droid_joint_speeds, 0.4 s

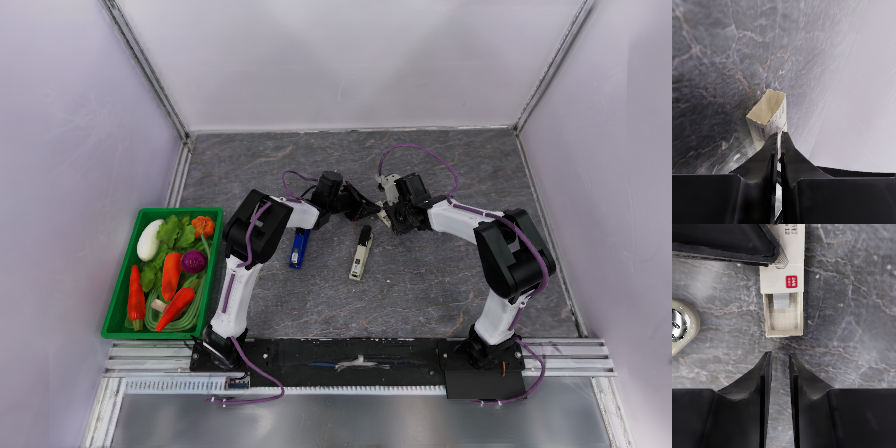R joints 25 103 59 -13 -2 -7, 358 -128 28, 47 28 -84, 53 -85 2, 12. L joints -31 132 75 23 25 -74, 422 -70 26, 44 -75 -49, 25 -42 87, 0. Camera -162 16 963, 49 3 -87, 0 -100 -3

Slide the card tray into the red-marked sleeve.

[0.01, 0.09, 0.11, -0.02, 0.01, 0.01, 0.85, 0.00, 0.00, 0.00, 0.00, 0.00, 0.00, 1.00]
